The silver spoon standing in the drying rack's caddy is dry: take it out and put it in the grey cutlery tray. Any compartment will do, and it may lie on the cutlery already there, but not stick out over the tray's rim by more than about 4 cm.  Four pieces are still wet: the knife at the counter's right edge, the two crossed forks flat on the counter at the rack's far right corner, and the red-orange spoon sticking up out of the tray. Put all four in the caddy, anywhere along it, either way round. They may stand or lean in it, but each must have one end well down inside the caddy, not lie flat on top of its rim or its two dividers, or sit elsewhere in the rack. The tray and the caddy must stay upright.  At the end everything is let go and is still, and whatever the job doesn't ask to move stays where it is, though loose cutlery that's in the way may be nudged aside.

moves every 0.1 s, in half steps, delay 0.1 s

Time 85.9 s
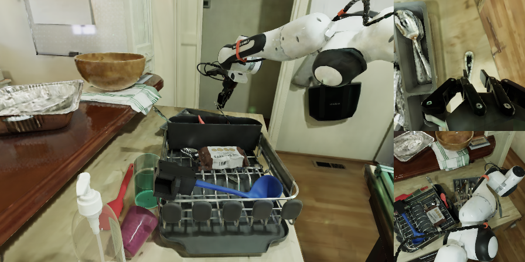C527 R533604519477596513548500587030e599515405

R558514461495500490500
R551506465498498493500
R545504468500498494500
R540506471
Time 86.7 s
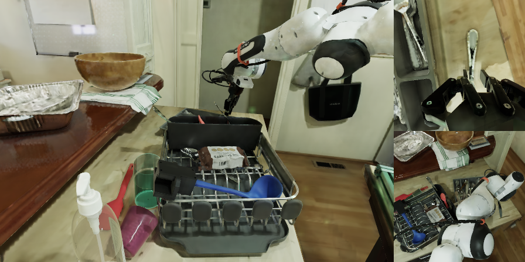C527 R542610513482598509550501587030e596510401

R517504491
R512504492
R508506494
R507504495
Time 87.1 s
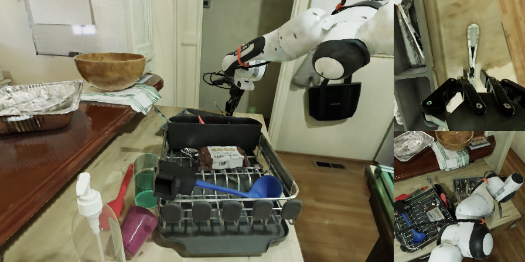C527 R544612513483598509550501587030e596510401

R504504496
R506506497
R504504498
R504502498
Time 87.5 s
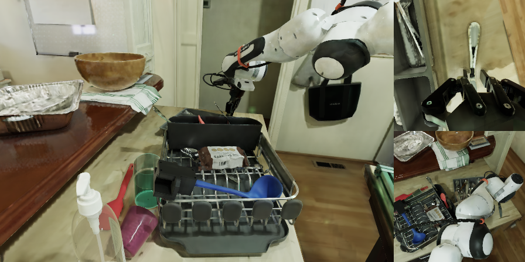C527 R544613512483598508550501587030e595510401

R504502498
R504502498
R504502498504496501469
R503500497503498503469
R503500494500500503471
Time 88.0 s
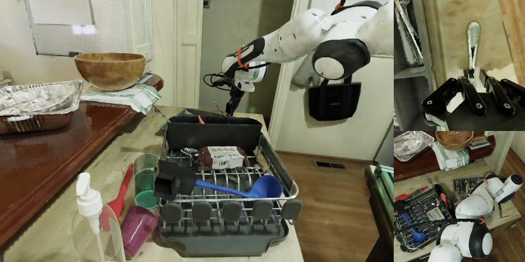C527 R544613513483598510549500587024e595510401

R502500491499500501480
R502502489499500501488
R502502489497500500488
R501502490497500500488
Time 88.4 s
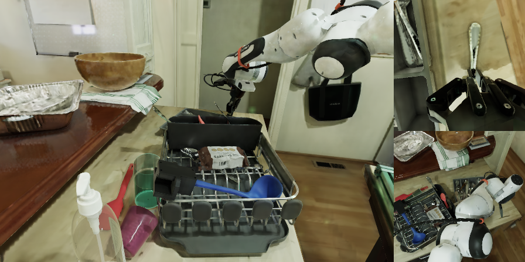C527 R544613513482598511549499587012e595510400

R502502491
R503502494
R503502494
R501502496
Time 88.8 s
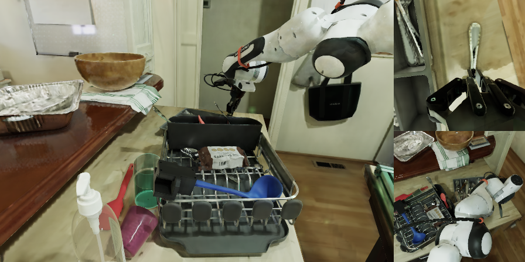C527 R544613512482598510549500587012e595509400

R501502496
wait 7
R501474499499500501490
R501448499500500503490
R500404497503498506490
R496362499505498510490
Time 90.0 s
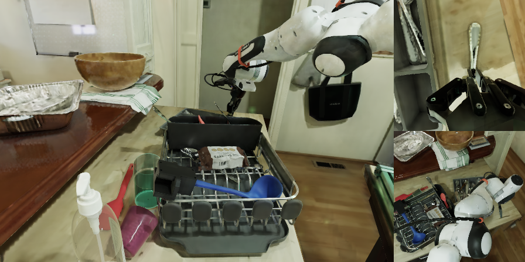C527 R545612511482598509549501587012e595507399

R488334484505496515490
R484324467502494518490
R479334437500488524490
R475350415498484528490
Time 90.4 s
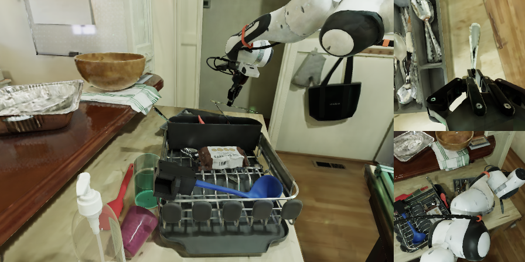C527 R542592509476596510546502589012e595494394

R475382406497482530490
R476406405497482527490
R476422410497484527490
R486440441499490518490
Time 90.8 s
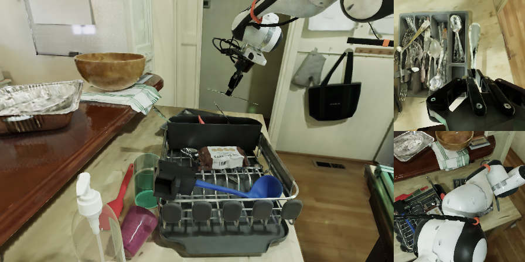C527 R537577493462592504535511593012e598476385

R485440448501490520490
R482436448504490522490e548434474
R476430443504488525490
R483436463505492521490
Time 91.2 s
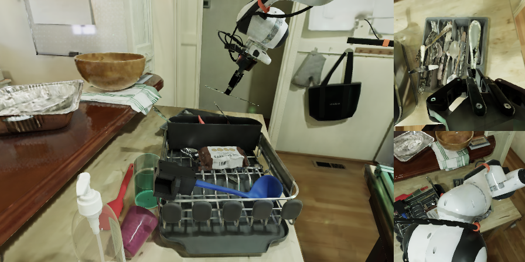C527 R534573483455589498528516595012e601469381

R483432463505494521490
R481430461507494522490
R478426453507492525490
R485438470508494521490
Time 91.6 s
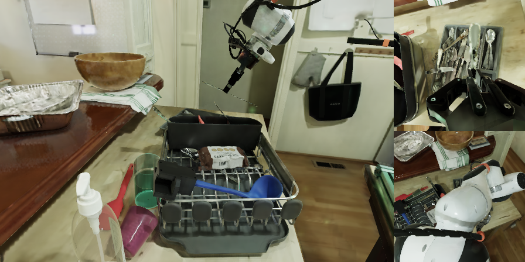C527 R530567473446584493520520596012e607462377

R484434467508496521490
R483432465509496522490
R478428456508494524490
R486438474509496519490
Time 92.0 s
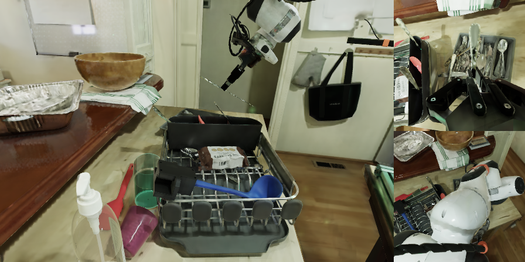C527 R527562463438578489511522597012e611456374

R486436471509496519490
R485434470509496522490
R480430460510496525490
R486438477509500519490
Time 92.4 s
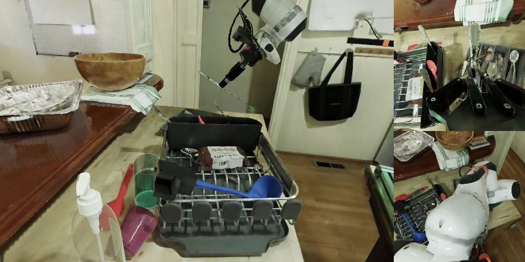C527 R523556453431571486503522597012e616452370

R488436472509500519490
R486434468509498522490
R483430460510496525490
R489442479508500518490
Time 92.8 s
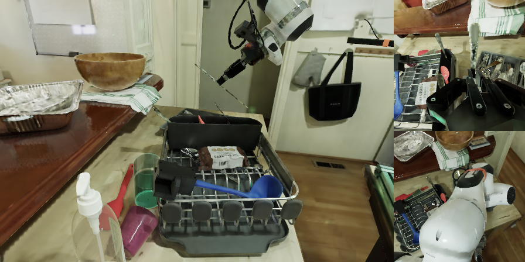C527 R519550441424563482494521598012e622448366

R497442473508500521490
R503444467510500525490
R505444462510498528490
R515448457510498528490
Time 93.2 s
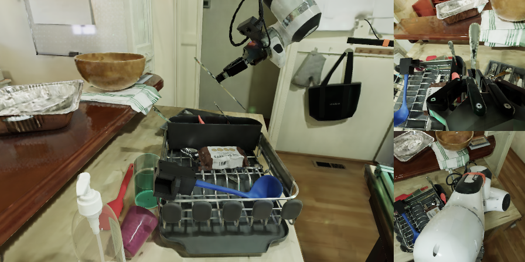C527 R518546433419555480489519598012e627445364

R518452462508498527490
R521454471507500525490
R520458481505500521490
R517460494505502518490
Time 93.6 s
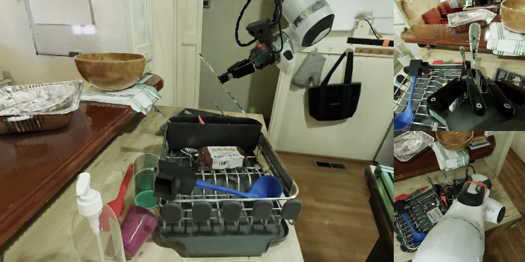C527 R520544422414546478483515597012e633443361

R511462502505502515490
R507464510505502513490
R506466514505504510490
R506468517505504510490
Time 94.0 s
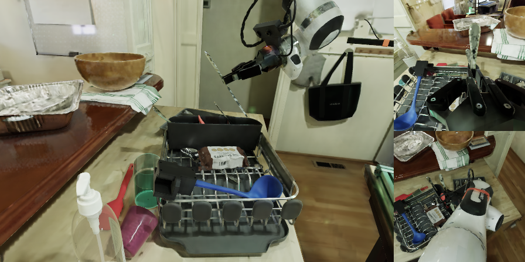C527 R522542417412541477481513597012e637441360

R505468515503504511490
R505468515503504511490
R504470522503504508490
R501470528503506506490
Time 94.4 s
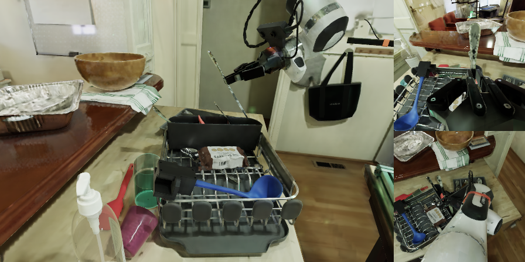C527 R523542414410538476479511597012e639441359

R500470533503506506490
R497470536503506506490
R496472537503506503490
R496474537503506503490
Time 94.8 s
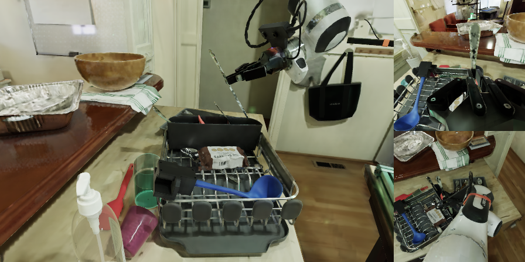C527 R523541413410537476479511597012e640441359

R496476537503506503490
R499482534
R498492526
R498500514
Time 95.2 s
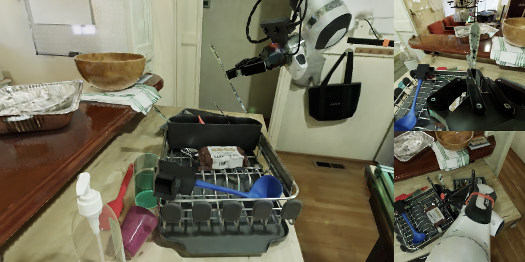C527 R523538417409535479481509598012e641441359

R496506504
R497508500
R497508500
R496508499
R496508499
R496506499
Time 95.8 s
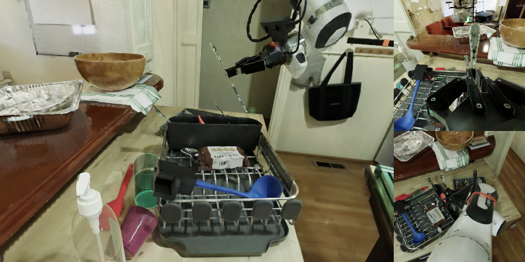C527 R523537418409535480482509598012e641441359

R496506499
R496502499
hold
hold
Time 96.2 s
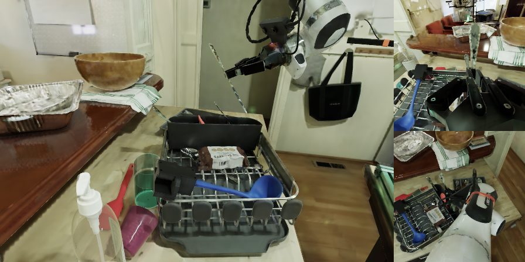C527 R523538418409536479482509598012e640441359

hold
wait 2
R506526500
R508554500
R511580500
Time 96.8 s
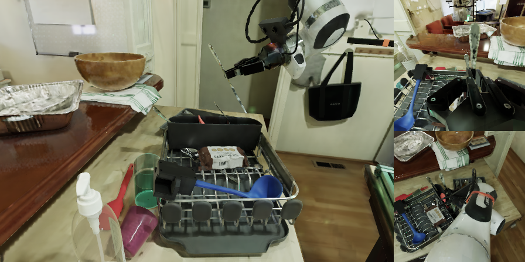C527 R523539418409536480482510598012e639441359

R514592499
R514574497
R517564499500498506490
R516548501502498507490
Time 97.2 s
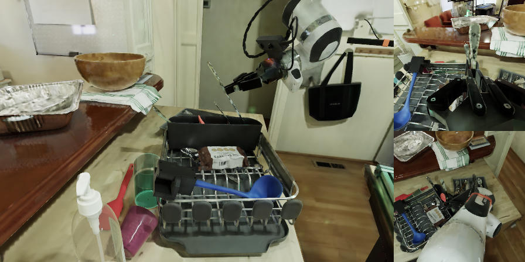C527 R523552418410539480483511598012e632443362

R516538504503498508490
R514532505503498508490
R513522504503498508490
R510518504503498508490
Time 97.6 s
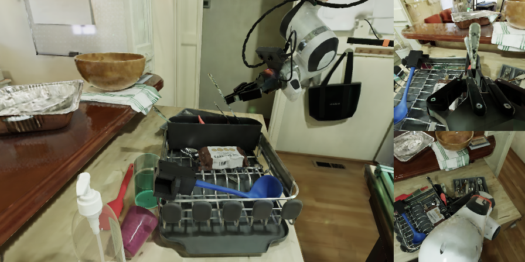C527 R525559418410539479482511598012e627445364

R510512504503498508490
R510512504503500508490
R509512505503500508490
R509512505503500508490
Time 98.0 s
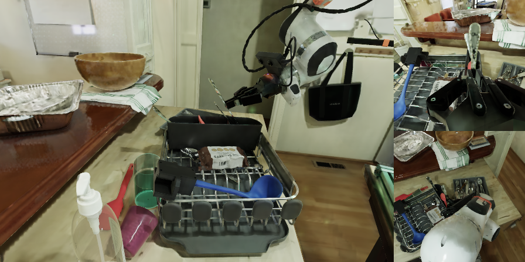C527 R525562417410539479482511598012e625446365

R510508504503498508490
R509502505503498508490
R506498505503498508490
R506494505503500508515
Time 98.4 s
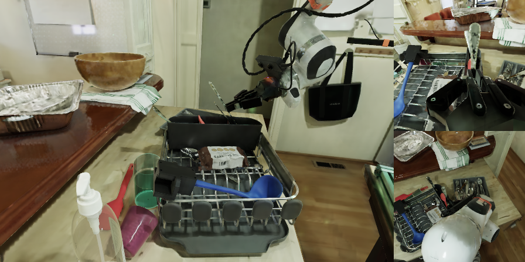C527 R525565417410539479482511598012e623447366

R506492505503500508515
R506490505503500508515
R507494504502500507508
R507498501
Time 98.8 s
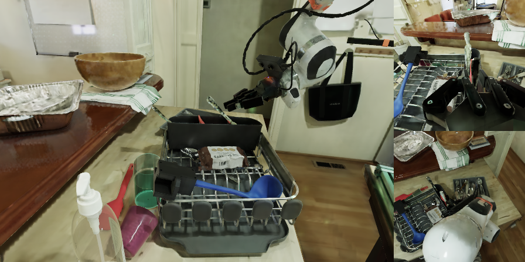C527 R525563418409537479482510598027e623447366

R507502498
R504504496
R503504494
R503502494
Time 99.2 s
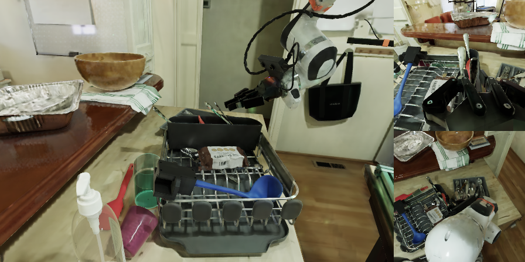C527 R526563419409536480482509598027e623447366

R501500496
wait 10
R519476503
R537454507
R554426512
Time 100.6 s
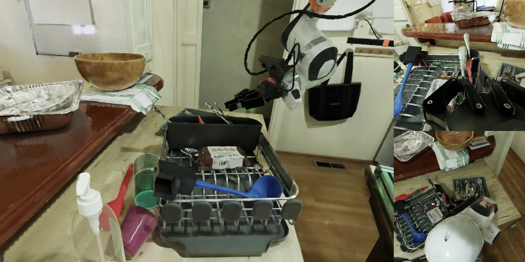C527 R526563418409535479482509598027e624447366

R569404514
R570388513
R565382509
R554398503
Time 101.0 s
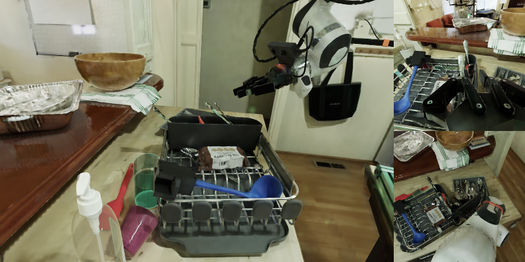C527 R533551421408534479481508598027e635443363

R545416501
R534450499497500494500
R523480499497500494500
R517498502498500493500
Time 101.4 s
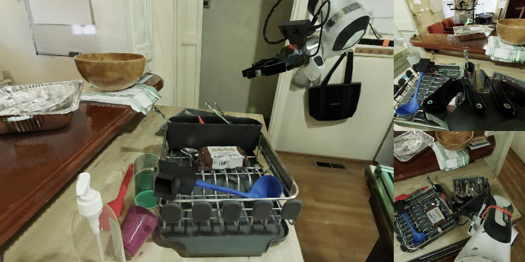C527 R538537421408533479481508598027e648440358

R513510504497502492500
R512510505497502492500
R512508505498502493500
R509504505
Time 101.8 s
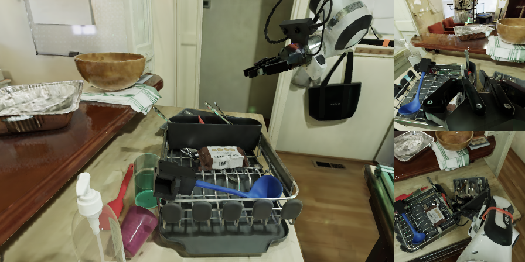C527 R539538421408534479481509598027e649439358

R506500505
R504498504
hold
hold
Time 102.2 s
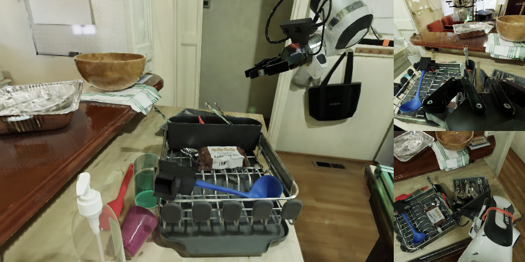C527 R540538421409535479482510598027e650439357

hold
hold
hold
hold
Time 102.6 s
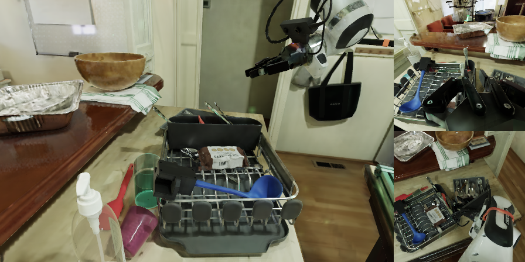C527 R540538422409535479482510598027e650439357

hold
hold
hold
hold
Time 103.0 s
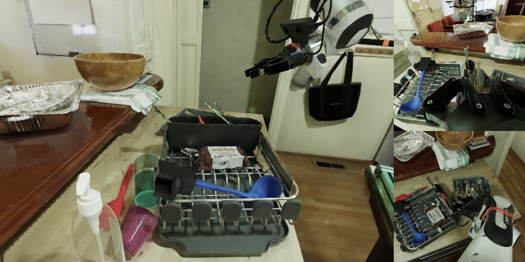C527 R540538421409535479482510598027e650439357

hold
hold
hold
hold
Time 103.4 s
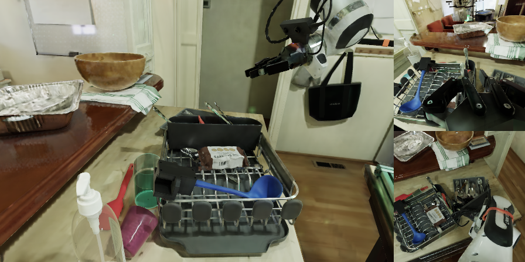C527 R540538421409535479482510598027e650439357

done
